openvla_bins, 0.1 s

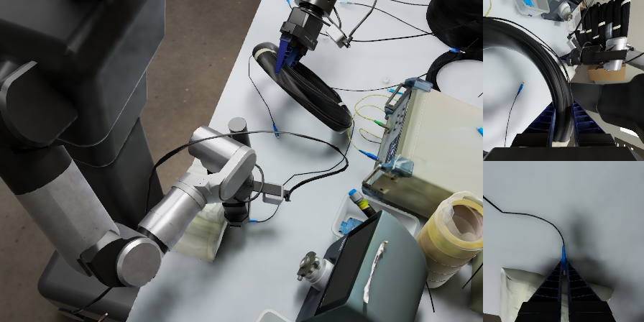R 4 141 1086, 20 54 82, -5 84 -54, 11. L 93 -205 1047, -38 92 10, -49 -11 -86, 30. Camera 1004, 0 -54 -84

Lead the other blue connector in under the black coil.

128 127 126 128 128 128 0 128 128 128 128 128 128 0
